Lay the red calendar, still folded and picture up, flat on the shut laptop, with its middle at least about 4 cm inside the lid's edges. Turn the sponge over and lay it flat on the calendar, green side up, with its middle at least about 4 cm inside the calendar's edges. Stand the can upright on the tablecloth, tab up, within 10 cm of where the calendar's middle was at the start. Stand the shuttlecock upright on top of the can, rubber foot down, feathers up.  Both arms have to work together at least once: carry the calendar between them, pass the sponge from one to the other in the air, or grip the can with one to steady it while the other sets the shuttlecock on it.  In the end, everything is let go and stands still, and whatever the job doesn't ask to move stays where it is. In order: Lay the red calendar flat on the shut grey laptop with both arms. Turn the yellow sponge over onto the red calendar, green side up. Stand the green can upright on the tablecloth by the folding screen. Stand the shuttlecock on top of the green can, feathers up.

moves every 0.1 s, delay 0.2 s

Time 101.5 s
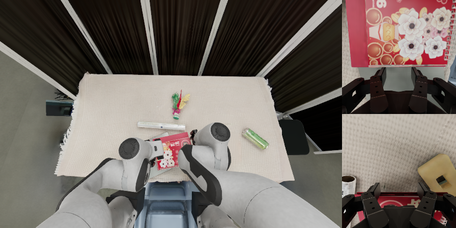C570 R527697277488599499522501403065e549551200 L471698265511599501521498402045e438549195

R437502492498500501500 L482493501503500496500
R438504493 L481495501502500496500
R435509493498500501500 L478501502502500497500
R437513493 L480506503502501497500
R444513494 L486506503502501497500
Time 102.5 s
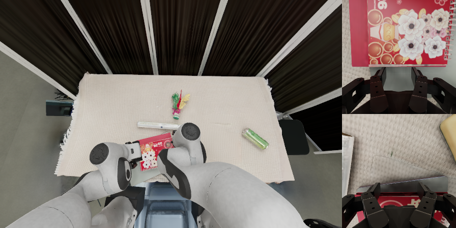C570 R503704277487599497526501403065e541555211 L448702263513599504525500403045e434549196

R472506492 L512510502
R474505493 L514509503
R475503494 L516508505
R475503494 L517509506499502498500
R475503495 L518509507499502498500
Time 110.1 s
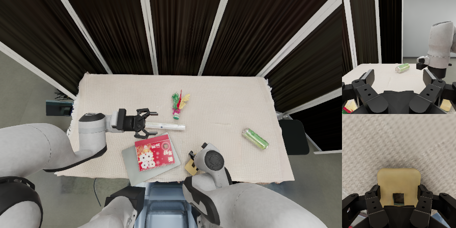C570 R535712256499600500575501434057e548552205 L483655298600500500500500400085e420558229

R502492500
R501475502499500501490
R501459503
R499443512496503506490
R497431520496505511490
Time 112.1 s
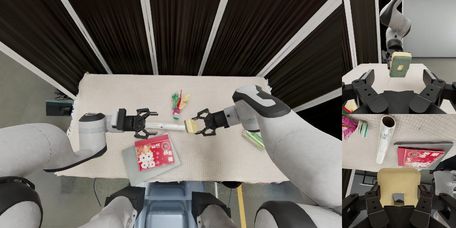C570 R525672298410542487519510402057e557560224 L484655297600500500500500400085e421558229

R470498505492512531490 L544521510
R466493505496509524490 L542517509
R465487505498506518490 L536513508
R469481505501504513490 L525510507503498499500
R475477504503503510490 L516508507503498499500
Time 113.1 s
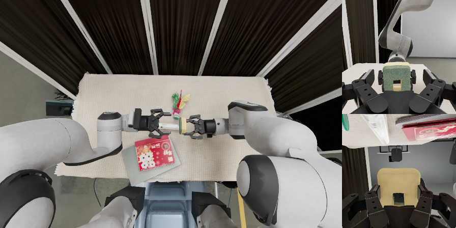C570 R513679298400505499501497400057e558573241 L499659298600500498498498400085e423560234

R493481501503502505490 L505507505502498500500
R495485500503502503490 L504506503
R498490499 L503504502
R501494499 L501502502
R502498499 L499501502
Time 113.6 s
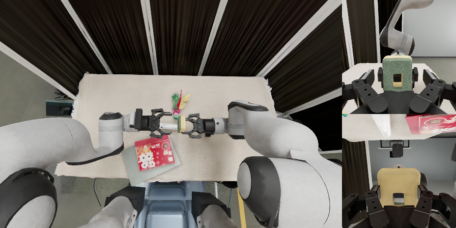C570 R510674299400500500500499400057e558573240 L501661299600500499499499400085e424560235

L498500501
R500502500 L498499500
R499503500
R499503501
R499503501
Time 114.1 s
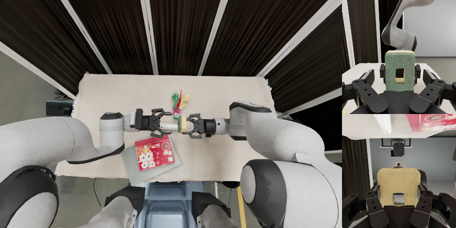C570 R511673299400499501499500400057e559571239 L501661300600500500500500400085e424561235

R500503501
R500503501
R500503501
R500503501
R500503501
R500503501
R500503501
R500502501
R500502501
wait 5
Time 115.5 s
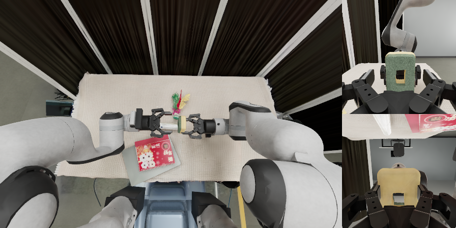C570 R511673299400500501499500400057e559571239 L501661300600500500500500400085e424561235

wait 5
L504499500
L509499500
L520499499
L529499500
L533500501500500500500
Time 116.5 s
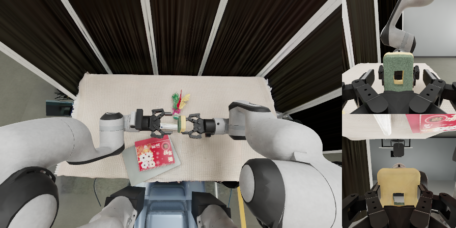C570 R511674299400500501499500400057e559572239 L501661299600500499499500400085e424561235

L532502502
L524504504
L517505506
L510505508
L507505509
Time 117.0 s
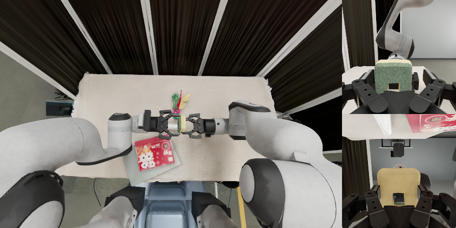C570 R511674299400500501499500400057e559572239 L511659297600498498498499400085e427561235

L506505509501499502460
L506506509501499502460
L506506508501499502460
L506506506500499502460
L507505502500500501460
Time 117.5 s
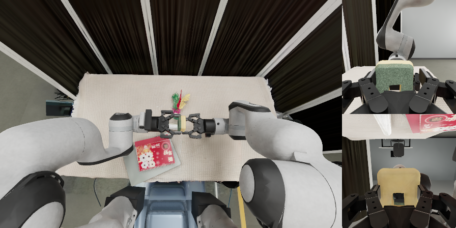C570 R511674299400500501499500400057e559572239 L511659298600499499499500400066e427561235

L507505500500501500460
R498498500 L506504500499501500460
R498498500 L505504500499500500460
R497498500500499500528 L504504500
R497498500500499500528 L504503500
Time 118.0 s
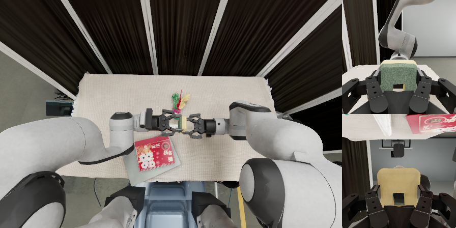C570 R511674299400500501499500400057e559572239 L512660299600500499499500400056e428561235

R497497500500499500528 L504503500
R498497500500500500521 L502503501
R506498500499500500512 L490503503500500500490
R513498500 L479502503
R531499499 L467504499504503505490
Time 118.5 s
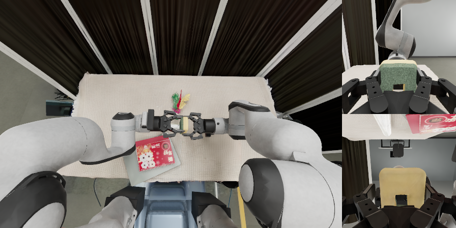C570 R510674299400500500500501400083e559572239 L514661298600501498498500400056e428561236

R549499498498501499500 L457506493508507509490
R568500495497504495500 L457509484514513516490
R581500493495507491500 L461510477519518521490
R589501488493510486500 L468511472523521526490
R592499483491513481500 L473512469525523529490
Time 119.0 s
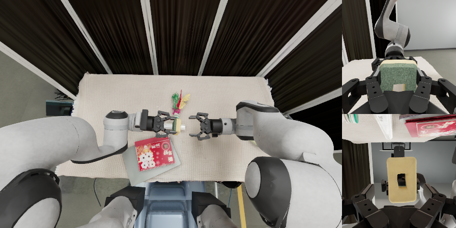C570 R523675299400504503497500400085e562571238 L504665296599510492491505401056e426560234

R592498480490515477500 L474512468526524530490
R590497477489516475500 L475514466526524531490
R589497475489517474500 L474515463526524531490
R588498474489518474500 L473516461526524531490
R587499473489518475500 L471516461526524531490
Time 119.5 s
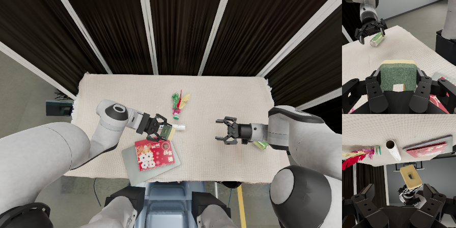C570 R559678295406530516481492402085e569565229 L495671288584547473459523412056e430555223

R587500473490518475500 L469516461526525531490
R587501473490518475500 L467517462526525531490
R587502473490518475500 L466517463526525531490
R587502473489518475500 L465517464526524531490
R587503474489518475500 L464516465525524531490
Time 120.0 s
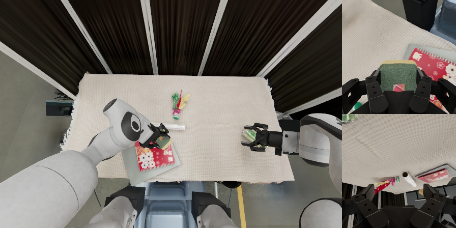C570 R594679288427562528457490410085e571558216 L489679277551581472426525437056e437550206

R580507477490516477500 L465517467524521530490
R574510480491515479500 L465519470522519528490
R559519486492513483500 L468524476519514523490e508504463
R547527491493511485500 L471529482515511519490
R531534496493508490500 L476533489510507513490
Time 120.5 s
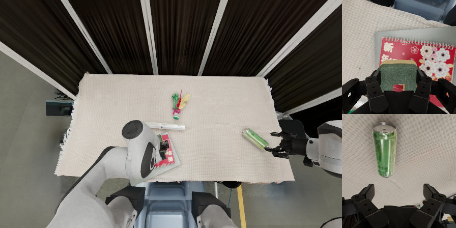C570 R625681280456584532438497422085e572556210 L482687266515598489406511468056e442550189

R519540500494506493500 L482535493506504508490
R508536503496504496500 L487530497502501504490
R503530505497503497500 L490526499
R503520503 L491517500
R505511502 L492511501
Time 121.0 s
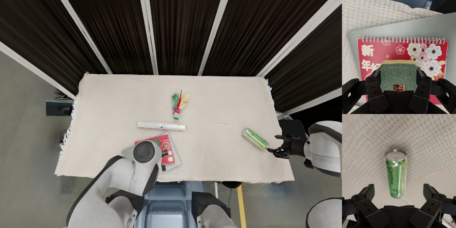C570 R634690279468590529432499427085e574558216 L477697262501600501403502477056e444550189

R506506501 L493506501
R506504500 L493503501
R505504499 L493502501
R504504499 L493502501
R504504498 L493502501
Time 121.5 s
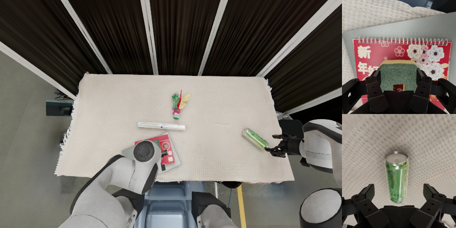C570 R634693281469591528432499427085e574560219 L477700262502600499403502477056e444550195

R502503498 L495502500
R502502498 L496501499
R501501498 L498501499
hold
hold
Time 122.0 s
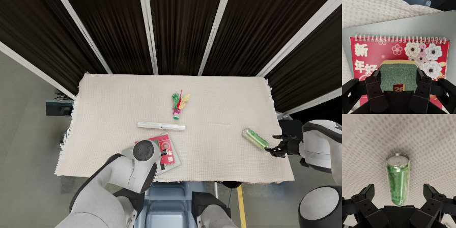C570 R635694280470591529431500428085e574560220 L475700262501600499403501476056e444550196

hold
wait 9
R496504503501499501500 L500501500
R494508506 L500502500
R490519510500498501500 L500506500
R487529512 L500509499
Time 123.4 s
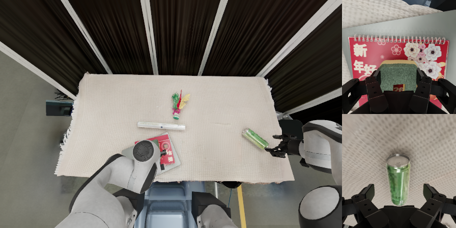C570 R634695281469591529431500428085e574561220 L475700262501600500403501476056e444550196

R487538512 L500513499
R489542512499498499500 L500516499
R493540510 L501514500
R497535509 L501512500
R502525508 L502508500
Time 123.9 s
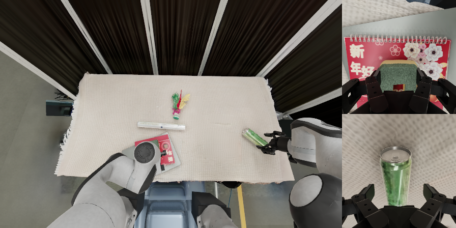C570 R628703285468590530432500426085e575564225 L475703262499600501403500477056e444550200

R504518507 L502505500
R506510505 L502503500499499500529
R506506504 L502502500499500500529
R506504503500500499460 L502502500499500500530
R505504503500500499460 L501502500499499499522
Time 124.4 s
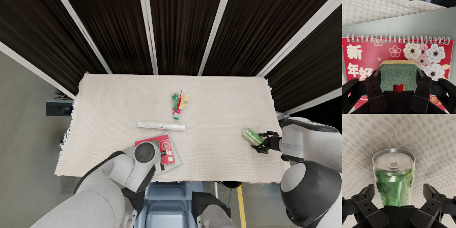C570 R626711286468590529433500426085e576568231 L475705262500600501403500477060e443551204

R505504503500500499460 L501490501499499499512
R504504503499500499460 L501478502
R504504502499500499460 L503456510499502500483
R501504500499500500460 L504436517499504501483
R501504500499500500460 L509426536499506501487
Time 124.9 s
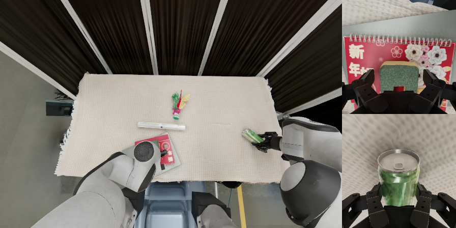C570 R627711287468590529433501426054e576568231 L475704262501600499403501474083e443551203

R501504500499500500460 L513425549498508501500
R501497500 L519436564495509500500
R501490500 L520448575492511500500
R500473500498501500490 L523459584489511498500
R499456500497502500490 L527468589486510497500
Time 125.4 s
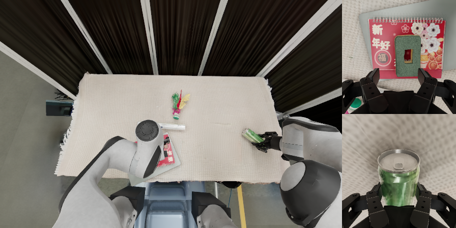C570 R627711287468590529433501426054e576568231 L479682278498600499402498480068e444551192

R494444499492506500490 L533476589484510496500
R487436499489509500490 L538481588483510497500
R475442497483515501490 L544491585482512497500
R465452493478519502490 L549499582481513498500
R458464488472523502490 L554512572480515499500
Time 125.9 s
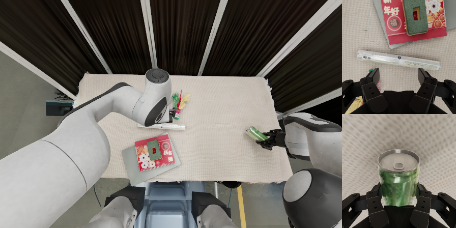C570 R629701288472594522429496429054e573564227 L486669310497599490400497494068e436555221

R457472486468525502490 L556522564480516499500
R459477485466526501490 L554532551482515499500
R463478486465527500490 L550534545486514498500
R468477487464528499490 L537529536491511497500
R472477488463528498490 L526525522493510498500
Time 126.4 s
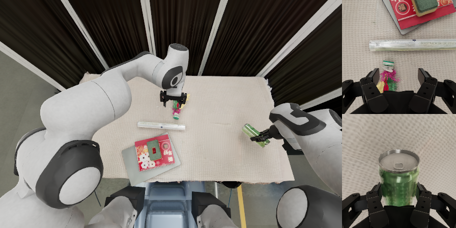C570 R615692288473596495414474456054e565560223 L501679329493595469401497512068e438580256

R475479489462527497490 L516517506494508499500
R477480490461526496490 L511510498496507500500
R477480490460525495490 L508499496497506500500
R478480491460525495490 L507490496499506500500
R477479492460525495490 L507485497499506500500
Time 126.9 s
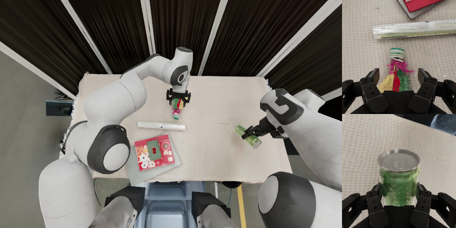C570 R600687285464587466407462501054e561564230 L508693336494593463401500516068e445598266

R476479494460525496490 L507484497499506500500
R473478496461526497490 L507485496499506500500
R473478497461526497490 L507486495499506501500
R476483497464524497490 L507487495499505501500
R479486497467522497490 L505490496500504501500
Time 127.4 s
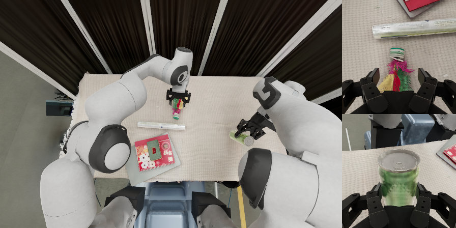C570 R589683283452566442414475544054e560575242 L508693336494592462402501517068e445599267

R485496498473518498490 L502493498
R488503498478514498490 L498496499
R494510498484509499490 L496499499
R497514498489506499490 L497500499
R499508499492503500490 L499501498
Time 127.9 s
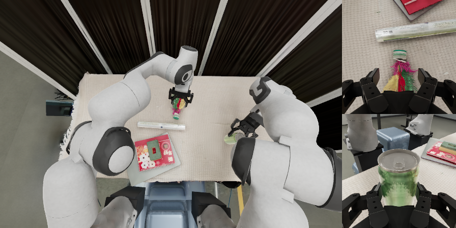C570 R581686283438547437427494568054e561586251 L510690335491592463402499522068e448598266

R500502500494502499490 L501501497
R501494501495502499490 L501501497
R501488501496502499490 L500501497
R501484501497502499490 L500501498
R501483500497502499490
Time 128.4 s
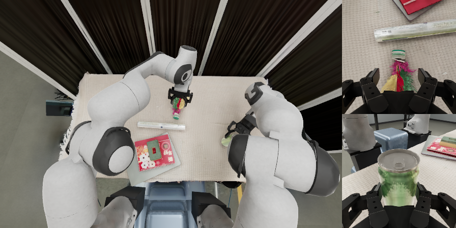C570 R580694282437544436428497570054e563592255 L509690335491592463402499522068e448598266

R501483500497502499490
R500483500497502499490
R500483499497502500490
R500486498
R500489498
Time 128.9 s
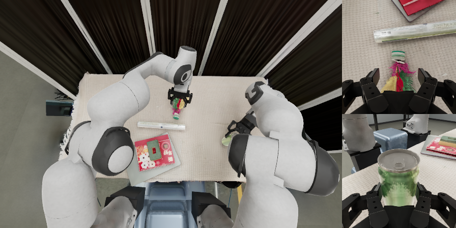C570 R581693283436543436429499570054e563592255 L509690335491592462402499522068e448598266

R500494498 L502500501
R500498497 L502501501
R500501497 L502501501
R500502496
R500502496
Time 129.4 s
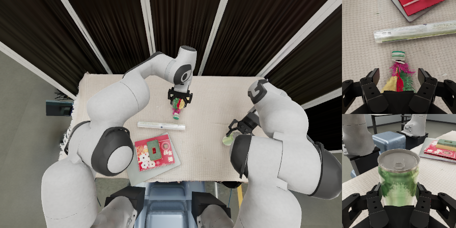C570 R581690283435542437430499572054e564591254 L509690335491592462402500522068e447598266

R500502496
R500502497
R500501498
hold
hold
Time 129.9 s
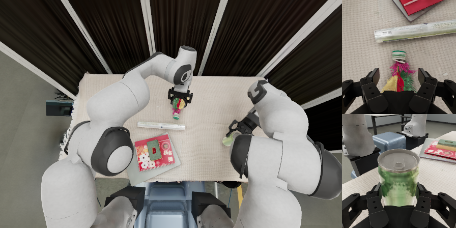C570 R581690282435542437430500572054e564591254 L509690335492592462402500522068e447598266

hold
hold
hold
hold
hold
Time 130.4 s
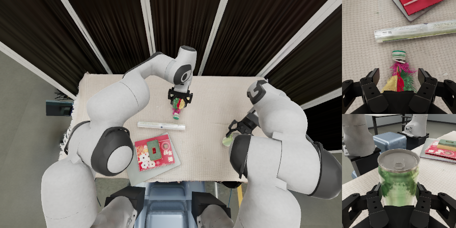C570 R580690282435542436430500571054e563591254 L509690335492592462402500522068e447598266

R501503500 L500506497500501500500
R501505501 L499512493500502500500
R500509502 L498524487499504500500
R500513502 L496534482499505500500
R500517503 L494541480500505500500
R499521504 L492545480501505500500
R498521504 L490542483501504501500
R498520505 L489538486501503502500
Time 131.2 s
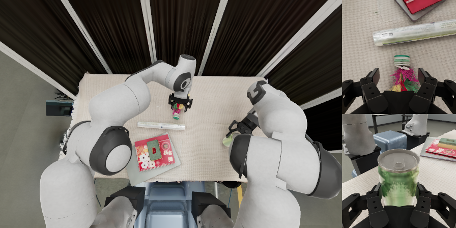C570 R581691282436543436430500571054e563591254 L510700329492592461403501524068e446598266

R498516506 L490529492501503502500
R498512507 L492521497502502502500
R499509508500501501531 L493513501502502501500
R499507508500502501531 L494508504
R499507508500502501531 L494505505502502502460
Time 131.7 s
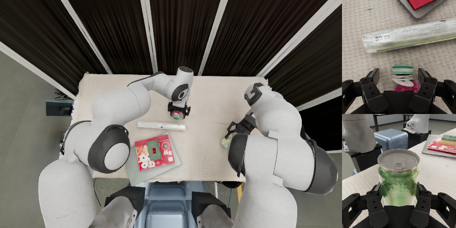C570 R581695281436542435429501570054e563593255 L508711323492592461403502525068e444598266

R500507507500501500524 L494504505502502502460
R505503508499501500515 L495504505502502502460
R509498510499501500506 L495504505502502502460
R519487520 L496503504501501502460
R527478528 L497503503501501501466
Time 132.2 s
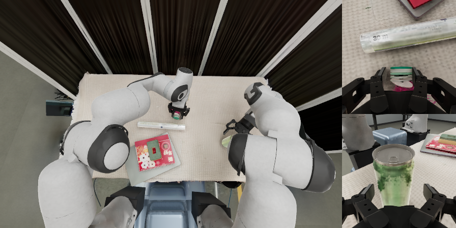C570 R581696283436543436429499571085e565595256 L508712324491592462403502526040e444598267

R536470530501497500500 L497504502501501501472
R541466529503493501500 L498504502500501501472
R543463518508484503500 L498496502500501501472
R544461508512476505500 L498489502
R543459497516469506500 L499470501
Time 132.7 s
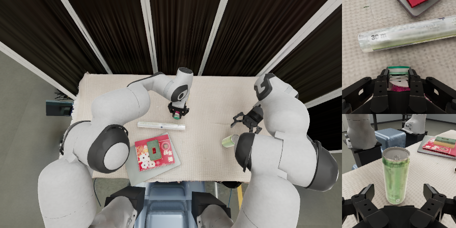C570 R591688293436544437428495570085e571599256 L507712324491592462403501526029e444598266

R541456492518465507500 L500450500501500501490
R540452488520463508500 L506434496505501500490
R539450487522462509500 L513423489509502500490
R538450486524462509500 L524422478516502500490
R536451483524462509500 L532427470523502499490
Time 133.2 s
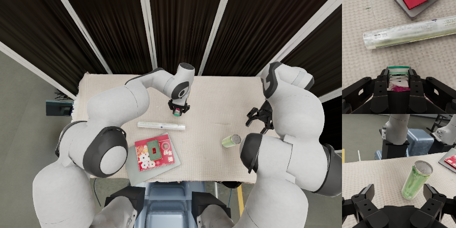C570 R608675293458554427409477535085e573595254 L508702327490594467404500527029e444592263

R534452479524462510500 L541435463531503499490
R532453477523462511500 L543442459537504500490
R531454475523462511500 L544448457540504499490
R530456475523462511500 L545451456540505497490
R529457475524461511500 L545455458539506494490
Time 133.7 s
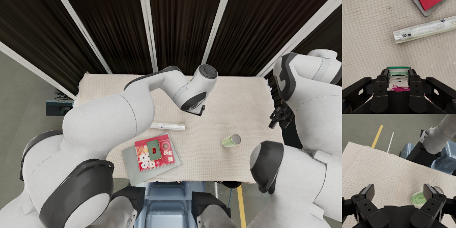C570 R625657291484573433408464483085e570578243 L526678321494600502405494532029e446572247

R528458475524461511500 L544459461537507491490
R528458475524461511500 L545465464535509488490
R529459475524461510500 L546470466532511485490
R529462476524461510500 L549476467529513481490
R529466477524461509500 L550480469526514479490
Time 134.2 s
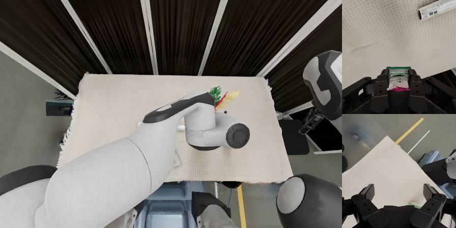C570 R640640287500589454432466435085e569562224 L549663307508586550409486539029e451559227

R517479481517471506500 L535486478517509484490
R516495483516472506500 L535489481514510483490
R506506488511480505500 L527490489510508486490
R511515490514476506500 L534491488512511484490
R506514491510482505500 L530493491509508486490
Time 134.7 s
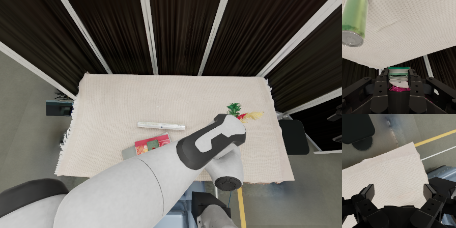C570 R652628282505597478465481408085e569554207 L565659295536564568416491553029e454558222

R510523490512481505500 L539498488509511484490
R511531489514479506500 L546502486511513482490
R509534490513481506500 L545511489510511483490
R506533488511485505500 L542519491509509484490
R501523491507490503500 L532526497505504488490
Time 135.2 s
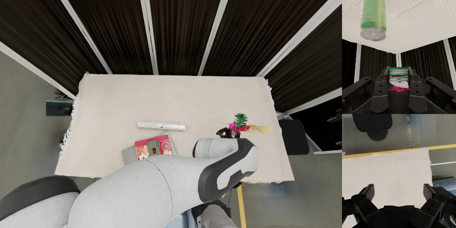C570 R658635281502600492489493401085e570553204 L575659288557548567426495567029e456560223

R496514495505494501500 L523528503502501491490
R494507498503496500500 L516522507501499493490
R494504499503497500500 L514513509501498494490
R493504498502497500500 L513502509501497494490
R493504498502497500500 L513495508501497494490
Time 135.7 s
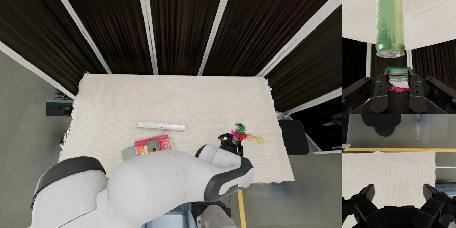C570 R661641279500600498497498400085e571553203 L581671285566540564431497573029e462566230

R493503498 L512490508501498494490
R494501497 L512489507501498495490
R496499497 L511490507501498495490
R498498497 L510491506501498495490
R500499498 L509493505501498496490
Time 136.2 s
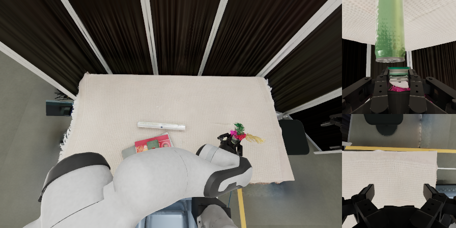C570 R659642279500600500500500400085e571553202 L582673285566539564431498572029e463567232

L506496504500498497490
L503499502
R502501501
R502501501
R502501501
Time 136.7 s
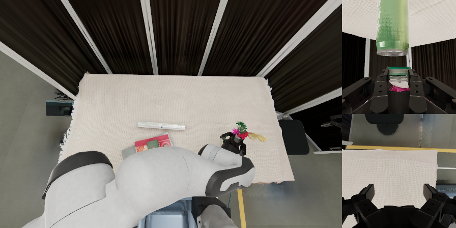C570 R659641278500600501500501400085e570552200 L584670287567536565430500571029e463568233

R502501501
R502501501
R502501500
R502501500
R502501500
R502500500
R502500500
R502499500
R502499500
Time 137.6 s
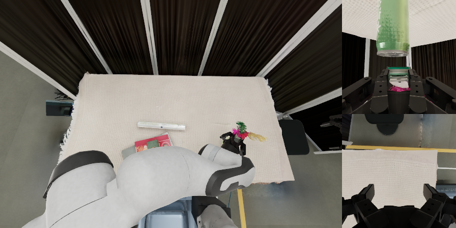C570 R658642278500600500500500400085e570553201 L584671287567536566430501571029e463568233

R502498500
R502498500
R502499500
R501499500
hold
hold
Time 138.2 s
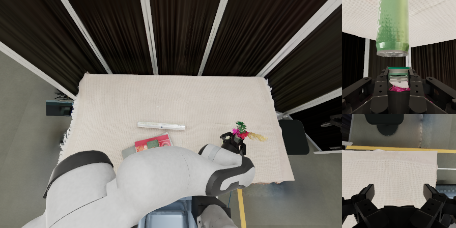C570 R659642278500600500500500400085e570553201 L584671287566536566429501571029e463568233

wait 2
L498500497
L498501494
L496504489
L494507484
L494509485
L494510487
L496509492
